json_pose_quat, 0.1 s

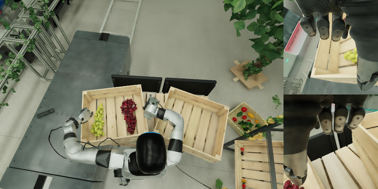R 377 -40 441, 32 34 -88, -87 48 -13, 79, tips -2 -47 139, -1 -150 137, 14 -82 88, 27 -83 81, 44 -87 80. L 296 379 446, 42 37 -83, 55 -83 -9, 79, tips 0 49 140, -3 150 136, 12 85 87, 24 86 79, 40 92 76. Camera -87 26 1422, 48 -2 -88, -2 -100 1
{"right": {"position": [0.377, -0.040, 0.441], "rotation": [0.233, -0.505, 0.829, 0.065], "gripper": 0.079, "thumb": [-0.002, -0.047, 0.139], "index": [-0.001, -0.150, 0.137], "middle": [0.014, -0.082, 0.088], "ring": [0.027, -0.083, 0.081], "little": [0.044, -0.087, 0.080]}, "left": {"position": [0.296, 0.379, 0.446], "rotation": [0.127, -0.919, -0.264, -0.265], "gripper": 0.079, "thumb": [0.000, 0.049, 0.140], "index": [-0.003, 0.150, 0.136], "middle": [0.012, 0.085, 0.087], "ring": [0.024, 0.086, 0.079], "little": [0.040, 0.092, 0.076]}}

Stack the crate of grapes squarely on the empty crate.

{"right": {"position": [0.377, -0.027, 0.446], "rotation": [0.243, -0.514, 0.819, 0.071], "gripper": 0.082}, "left": {"position": [0.293, 0.391, 0.448], "rotation": [0.137, -0.915, -0.269, -0.267], "gripper": 0.082, "thumb": [0.000, 0.050, 0.140], "index": [-0.003, 0.149, 0.137]}}
